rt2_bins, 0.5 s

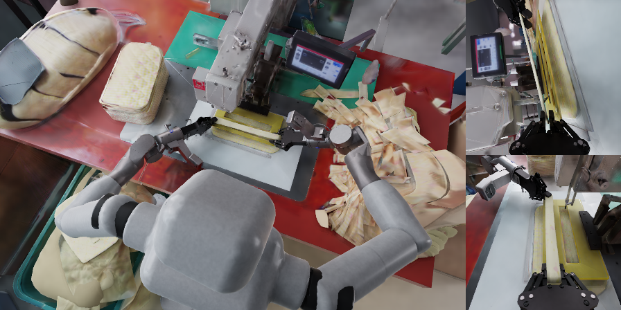R 454 -35 55, 0 81 -59, 100 0 0, 21. L 452 196 48, 76 -62 -20, -15 13 -98, 6. Camera -20 -46 1050, 34 12 -93, 34 -94 0

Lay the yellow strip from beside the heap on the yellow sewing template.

0 132 130 126 127 128 129 222 130 130 127 129 129 130 255
